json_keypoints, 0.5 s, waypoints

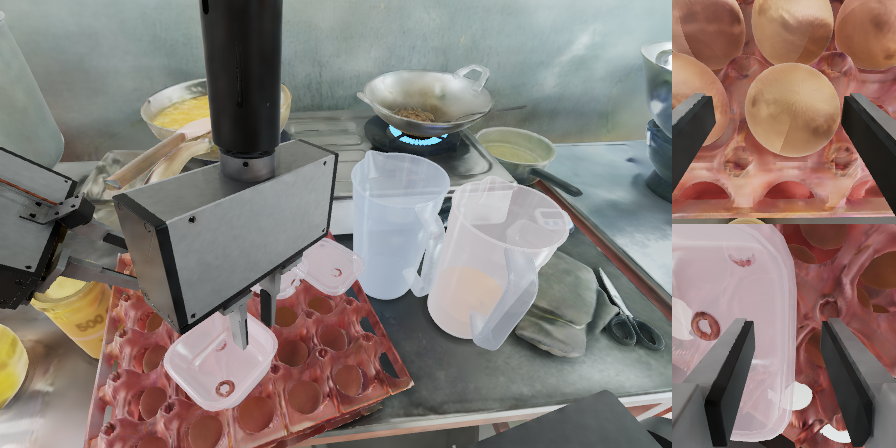R 317 -4 185, -10 14 -99, 58 -80 -17, 26. L 447 124 174, 3 -65 -76, -100 -5 0, 51. Base. Head -18 42. Camera 138 -25 462, 71 -23 -66, -30 -95 1
{"right": {"points": [329.3, -20.8, 303.2, 304.1, 14.1, 188.9, 330.6, -22.7, 181.1]}, "left": {"points": [443.1, 201.5, 265.5, 411.6, 121.6, 174.4, 482.8, 125.4, 174.4]}, "base": [0.0, 0.0, 0.000], "head": [-0.313, 0.732]}

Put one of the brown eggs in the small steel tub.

{"left": {"points": [438.3, 188.9, 250.9, 407.7, 108.8, 159.8, 478.5, 112.7, 160.3]}, "head": [-0.311, 0.731]}
